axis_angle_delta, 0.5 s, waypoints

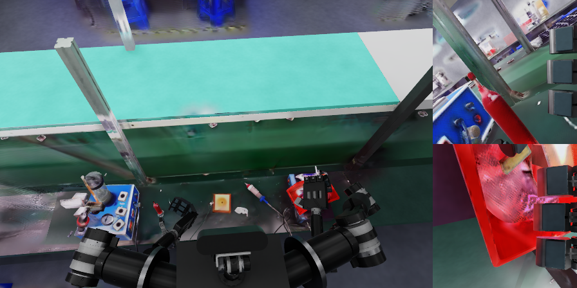R 323 -485 121, 2 -53 -85, -62 66 -42, 28, tips -108 -69 128, -100 -101 127, -76 -119 127, -53 -137 120. L 293 270 89, 63 78 -1, 78 -63 0, 56, tips -111 61 134, -117 124 136, -93 143 134, -69 162 127. Camera -154 39 1380, 55 -3 -84, -8 -100 -1

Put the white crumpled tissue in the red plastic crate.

right position: -0.3 1.0 1.4; rotation: 0.86 -0.44 0.24 0.6; gripper: 2.8; thumb: 0.0 0.0 0.0; index: 0.0 0.0 -0.1; middle: 0.0 0.0 0.0; ring: 0.0 0.0 0.0
left position: 0.0 0.0 0.0; gripper: 5.4; thumb: 0.0 0.1 -0.1; index: 0.0 0.0 0.0; middle: 0.0 0.0 0.0; ring: 0.0 0.0 0.0
